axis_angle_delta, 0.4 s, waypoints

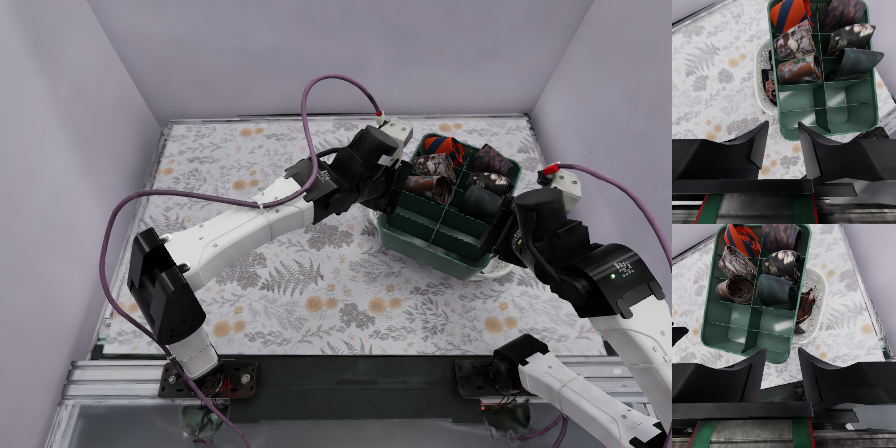R 203 -263 244, 75 -10 -65, -29 -94 -18, 48. L 311 -62 237, 60 -48 -64, -56 -82 10, 47. Camera -127 22 852, 52 2 -86, 0 -100 -2

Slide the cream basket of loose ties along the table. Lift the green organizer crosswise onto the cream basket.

right position: 0.0 0.1 -0.1; rotation: -0.27 0.49 0.83 0.4; gripper: 4.8
left position: 0.5 -0.3 0.0; rotation: -0.13 -0.96 0.25 0.7; gripper: 4.8
